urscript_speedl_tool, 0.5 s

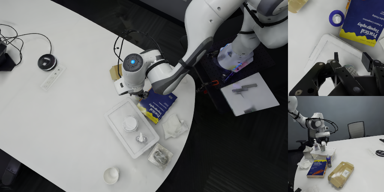R -41 821 240, -1 100 -4, 93 0 -38, 50. Camera 1096, 0 96 28, 100 0 0

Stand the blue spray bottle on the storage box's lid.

speedl(in_tool([0.069, -0.038, 0.059, 0.01, 0.05, 0.15]), a=5)
rq_move(108)
